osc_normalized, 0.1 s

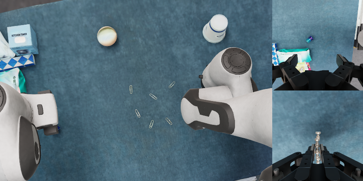R 370 -237 59, 2 4 -100, -96 28 -1, 12. L 332 247 301, -1 2 -100, -100 3 1, 85. Camera 156 35 1248, 22 -5 -97, -23 -97 0

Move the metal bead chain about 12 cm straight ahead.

[0.045, 0.082, 0.000, 0.013, -0.001, 0.002, 1.00, 0.000, 0.000, 0.000, 0.000, 0.000, 0.000, -1.00]
